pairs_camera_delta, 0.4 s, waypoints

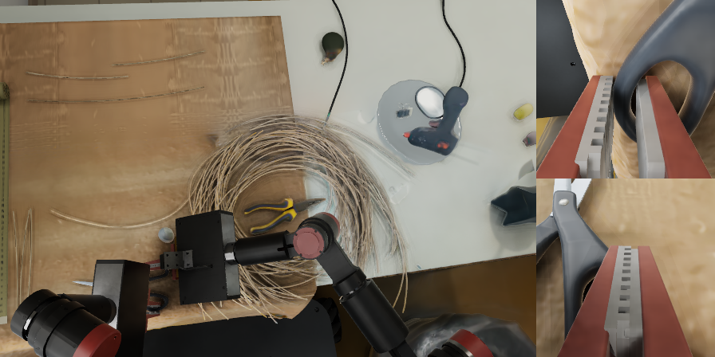R -202 152 732, -90 20 39, -11 -96 25, 0. L -199 224 722, 15 28 95, 1 -96 28, 8. Camera 792, 15 -27 -95

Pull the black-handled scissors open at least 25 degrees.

R: position x=+0 y=+0 z=+0 rotation rx=-0.2 ry=+0.7 rz=-0.5 | L: position x=-2 y=+4 z=-1 rotation rx=-0.6 ry=+1.1 rz=+3.8 grip=-8
